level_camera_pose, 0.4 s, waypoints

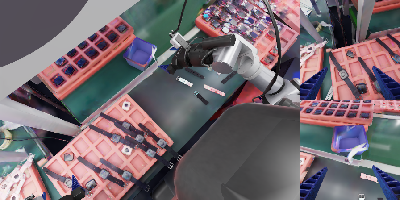R 72 653 435, -69 61 39, 50 2 86, 103. L -318 652 -88, -41 60 69, 87 2 50, 103. Camera 862, 0 94 33, 100 0 0
R518663359431561539550502586103 L421663228459560569587502550103

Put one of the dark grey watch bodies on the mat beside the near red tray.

L418667232461570560579491561048
